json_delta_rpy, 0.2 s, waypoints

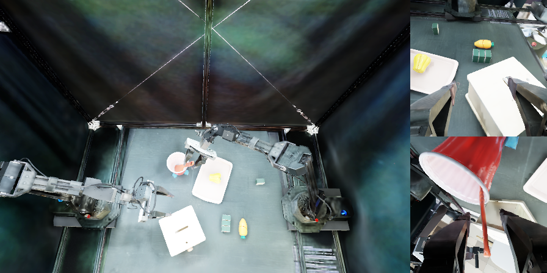R 164 63 135, -47 54 -70, -23 -84 -50, 35. L -21 126 195, -9 -93 -35, -99 4 15, 65. Camera -163 7 1121, 43 -1 -90, 1 -100 2

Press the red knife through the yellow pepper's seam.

{"right": {"position": {"x": 0.0, "y": 0.0, "z": 6.0}, "rotation": {"roll": 0.6, "pitch": -0.4, "yaw": 0.2}, "grip": 0.52}, "left": {"position": {"x": -0.1, "y": -0.2, "z": 0.4}, "rotation": {"roll": -0.1, "pitch": 0.0, "yaw": 0.0}}}
